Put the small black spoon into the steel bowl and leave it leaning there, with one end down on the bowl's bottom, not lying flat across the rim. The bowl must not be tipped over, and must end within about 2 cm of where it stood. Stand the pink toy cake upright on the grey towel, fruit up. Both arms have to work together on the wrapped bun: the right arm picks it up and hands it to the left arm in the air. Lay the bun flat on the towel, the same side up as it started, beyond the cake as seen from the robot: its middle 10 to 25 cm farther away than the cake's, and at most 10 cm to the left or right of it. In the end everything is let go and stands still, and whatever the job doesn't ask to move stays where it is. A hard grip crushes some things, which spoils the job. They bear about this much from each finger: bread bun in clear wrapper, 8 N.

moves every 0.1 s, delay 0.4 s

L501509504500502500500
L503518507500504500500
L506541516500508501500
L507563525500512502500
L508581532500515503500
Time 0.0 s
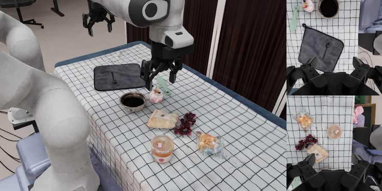C536 R515606406498600498416497445085e418518343 L451602511503600500416503446085e350518449

L508590535500517504500
L509592536500517505500
L510591536500518505500
L510583533500517505500
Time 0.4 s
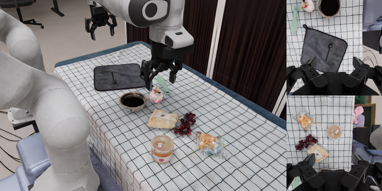C536 R515606406498600498416497445085e418518343 L453613516505600501411505454085e356516453

L510576530500516505500
L510557524500512504500
L510540518500509503500
L509522511500506502500
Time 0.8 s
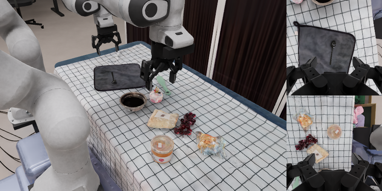C536 R515606406498600498416497445085e418518343 L455639526504600500405504469085e374511466

L507510506500503501500
L505503503
L503501501
L501502500
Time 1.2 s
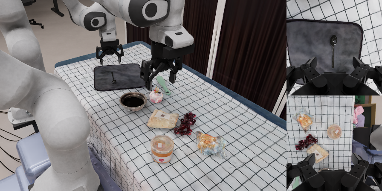C536 R515606406498600498416497445085e418518343 L457654532500600500402500479085e390512477

L501502500
L501502500
L501502500
L501502500
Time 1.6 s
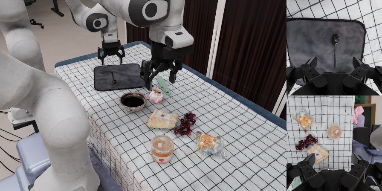C536 R515606406498600498416497445085e418518343 L458654533500600500402500479085e392512478

L500502500
L500502500
hold
hold
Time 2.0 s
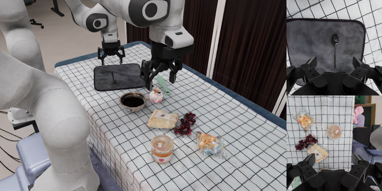C536 R515606406498600498416497445085e418518343 L458654533500600500402500480085e392512478

hold
hold
hold
hold
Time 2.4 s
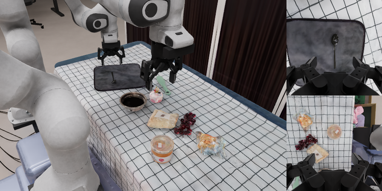C536 R515606406498600498416497445085e418518343 L458654533500600500402500480085e393512479

hold
L500509500500500500460
L500519500500500500460
L499536500500499500460
L497549500500498501475
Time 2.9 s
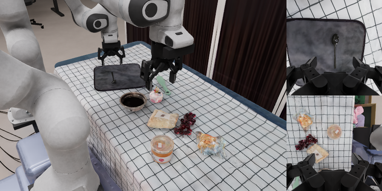C536 R515606406498600498416497445085e418518343 L458654533500600500402500480085e394512479

L497549499500499501491
L497543497
L500531497
L503521497
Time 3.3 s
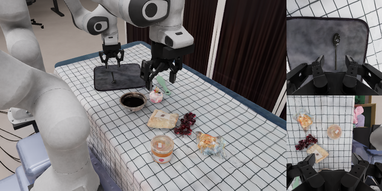C536 R515606406498600498416497445085e418518343 L458660533501600500402501479042e399514482

L505510498
L504504498
L503500498
L503499498
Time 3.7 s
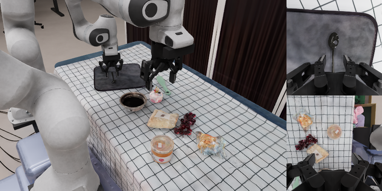C536 R515606406498600498416497445085e418518343 L456673533499600500402499478042e408518487

L503498498
L502498498
L502499498
hold
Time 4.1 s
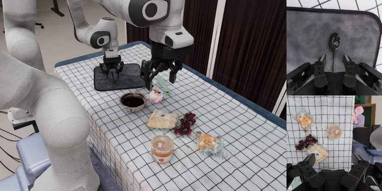C536 R515606406498600498416497445085e418518343 L457674533499600500402499479042e411519488

hold
hold
hold
hold
hold
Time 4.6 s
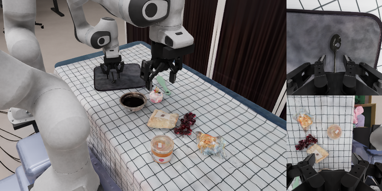C536 R515606406498600498416497445085e418518343 L458674533500600500402500479042e411519488

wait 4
L500498500
L500497500
L500497500500500500460
L499498500500500500460
L499498499500500500461
L499498499500500500476
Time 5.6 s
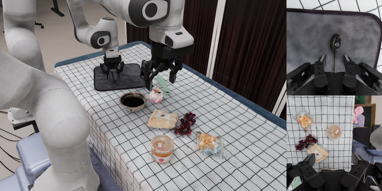C536 R515606406498600498416497445085e418518343 L458674533500600500402500479040e410519488

L499499499500500500491
L498499499500500500493
L498499499499500500493
L498499499499500500493
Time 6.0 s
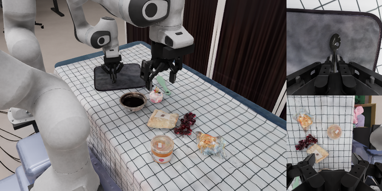C536 R515606406498600498416497445085e418518343 L458674533500600500402500479007e410519488

L498499499
L498499499
L498499498
L499500498
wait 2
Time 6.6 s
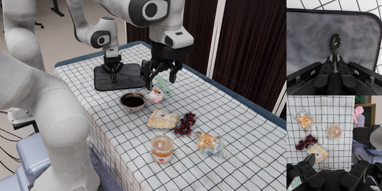C536 R515606406498600498416497445085e418518343 L458674533500600500402500479007e410519488

hold
hold
hold
hold
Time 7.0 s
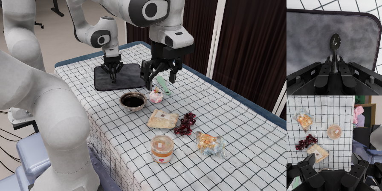C536 R515606406498600498416497445085e418518343 L458673533500600499402500479007e409519488

L500490499
L501480498
L504460492501498501493
L506443487503497501493
L511440474506491503493
L514443463508486504493
L520460447511479507493
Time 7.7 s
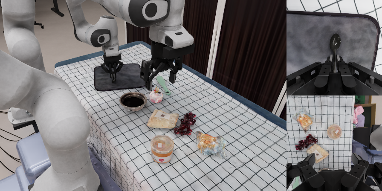C536 R515606406498600498416497445085e418518343 L458670532500600498402500478007e406517485

L525477437513474509493
L531491428515469511493
L535500425517466512493
L540503426518465512493
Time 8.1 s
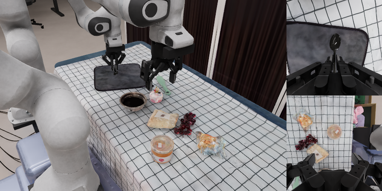C536 R515606406498600498416497445085e418518343 L463653523496600502406497466007e395512477

L545504429518464513493
L546507437517467512493
L546511444516469511493
L540521458513475509493
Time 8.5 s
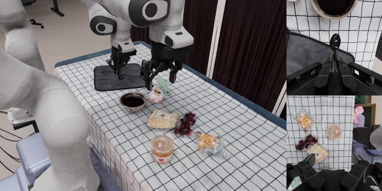C536 R515606406498600498416497445085e418518343 L470649498482598511423493436007e394512470

L534529469511479508493
L525543483508486506493
L518553493506491504493
L513554500504495502493
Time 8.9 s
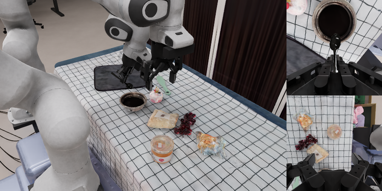C536 R515606406498600498416497445085e418518343 L479647478467593516448496415007e405515469

L512551503504497500493
L513541506505498499493
L513533509506499499493
L514522509506500498493
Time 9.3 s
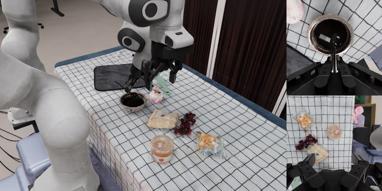C536 R515606406498600498416497445085e418518343 L483659471459590514458495409007e419521470

L514516509506501498493
L513512509506501498493
L513511509506501498493
L512511508506500498493
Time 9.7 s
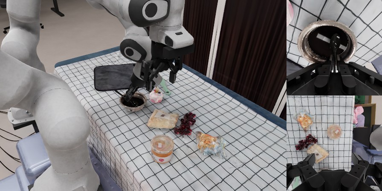C536 R515606406498600498416497445085e418518343 L483666471458590513460494409007e425524471

L511511508506500498493
L510511506505500499519
L507509504503501499519
L504506502501500500518
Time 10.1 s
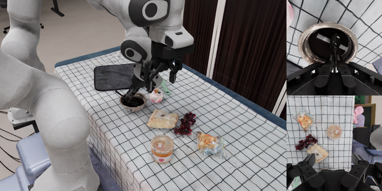C536 R515606406498600498416497445085e418518343 L483666472459590514459496409007e426525471

L502502501500500500507
hold
L499497501
L499496500
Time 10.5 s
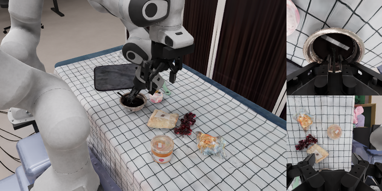C536 R515606406498600498416497445085e418518343 L486670473460590518459499409026e428526471

L498497500
L498497500
L498497500
L498497500
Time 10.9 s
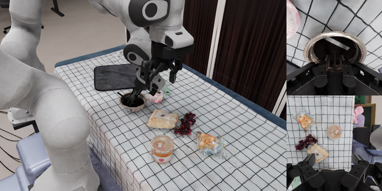C536 R515606406498600498416497445085e418518343 L487670473460590517459500409026e429527471

L498497500
L498497500
L497497500
L497498500
L496499500
L496500500
L497500500
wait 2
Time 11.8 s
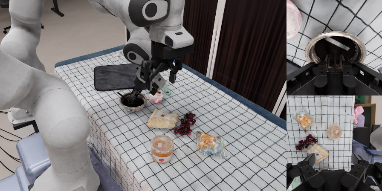C536 R515606406498600498416497445085e418518343 L487669473460590518459500409026e429527471

hold
hold
L504491498
L508483496
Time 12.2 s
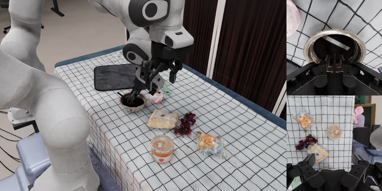C536 R515606406498600498416497445085e418518343 L486668474460590518459500409026e427526471

L517465493500500499500
L527451490499499498500
L537451494497494493540
L543457498495490489540
L549473511492484482540
L554487523490479476540
L555497529489477473531
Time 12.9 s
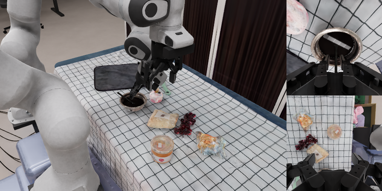C536 R515606406498600498416497445085e418518343 L491658473462590520459502409029e424524470

L552502531490476474519
L538503522492480480506
L527503512493485485500
L517504502495490491500
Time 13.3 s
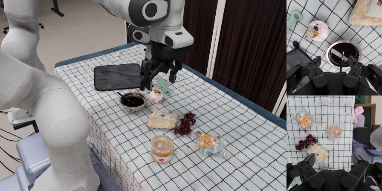C536 R515606406498600498416497445085e418518343 L507649479481598509474504404078e420521472

L510504496497493495500
L506504495497495498500
L505504495498495498500
L505504495498496499500
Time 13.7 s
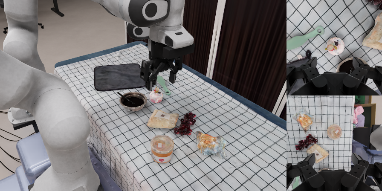C536 R515606406498600498416497445085e418518343 L516649487498600502488502401085e419521475

L505504495498496499500
L504504495498497499500
L504504496
L503504498
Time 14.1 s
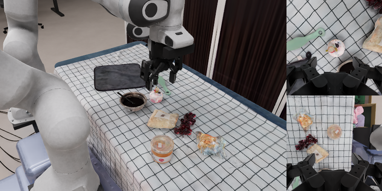C536 R515606406498600498416497445085e418518343 L516649487499600502490502401085e419521475

L502504500
L501503501
L501501501
hold
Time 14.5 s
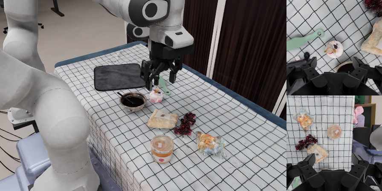C536 R515606406498600498416497445085e418518343 L517649485500600500492500400085e419521475

L502499500
L502499500
L502499500
L502499500
